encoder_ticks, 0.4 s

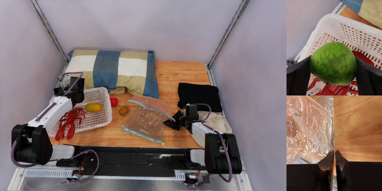R joints 2 72 18 -2 -32 49, 224 -190 36, 46 53 -71, -43 -57 -70, 5. L joints -6 76 51 -31 -52 -22, 292 401 162, 42 74 -52, 66 -65 -39, 69. Camera -149 -38 919, 54 -1 -84, 2 -100 2
2067,2871,2254,2024,1687,2608,5,1982,2913,2628,1694,1461,1796,69

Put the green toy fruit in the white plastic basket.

2067,2871,2255,2024,1687,2608,0,2096,2943,2551,1904,1553,1895,29
